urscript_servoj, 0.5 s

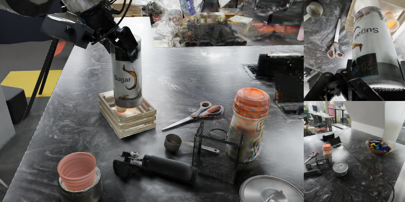R joints -4 -17 47 -136 13 154 0, 439 392 213, 42 27 -87, -55 84 -1, 76. Camera 353 -280 494, 20 83 -52, 97 -23 0
servoj([-0.0760, -0.2985, 0.8143, -2.3671, 0.2224, 2.6809, -0.0075])
rq_move(40)

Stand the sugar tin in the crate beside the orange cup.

servoj([-0.0783, -0.2767, 0.8130, -2.3498, 0.2087, 2.6859, 0.0045])
rq_move(155)
